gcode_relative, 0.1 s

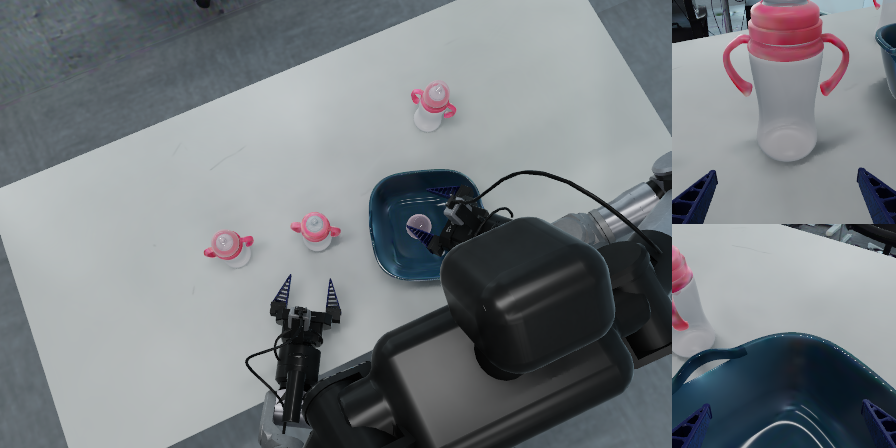R 295 -95 152, 73 52 -44, 58 -81 1, 92. L 264 186 81, 84 -50 -22, -51 -86 1, 88. Camera 103 187 1317, 20 -8 -98, -42 -91 -1

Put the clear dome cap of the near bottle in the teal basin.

T1 G91 G1 X0.3 Y0.0 Z4.2 A0.7 B-1.1 C0.2 S92.8
T2 G91 G1 X0.0 Y0.0 Z0.0 A0.0 B0.0 C0.0 S89.9
